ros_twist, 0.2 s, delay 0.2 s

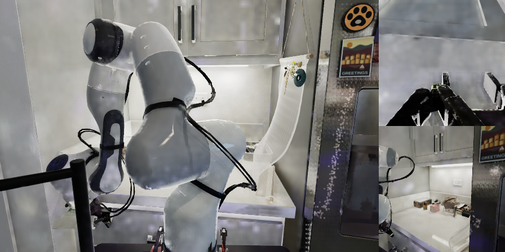R 342 340 -133, 42 -15 -89, 13 99 -10, 50. Camera -408 3 414, 98 0 -21, 0 -100 0

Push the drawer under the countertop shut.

twist: {linear: {x: -0.107, y: 0.020, z: 0.101}, angular: {x: 0.05, y: 0.05, z: 0.00}}
gripper: {position: 0.082}
